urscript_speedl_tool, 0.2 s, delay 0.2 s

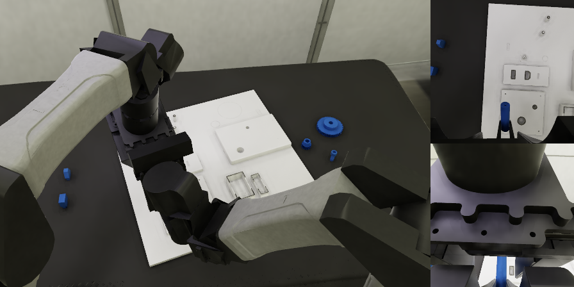R -114 595 448, -41 23 89, 91 0 42, 12. L -122 555 449, -15 94 31, 91 1 41, 46. Camera 711, -1 75 66, 100 1 0

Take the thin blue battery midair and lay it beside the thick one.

speedl(in_tool([-0.002, 0.000, 0.000, 0.00, -0.01, -0.01]), a=5) # right
rq_move(255) # right
speedl(in_tool([-0.002, -0.002, 0.001, 0.00, 0.00, 0.00]), a=5) # left
rq_move(96) # left
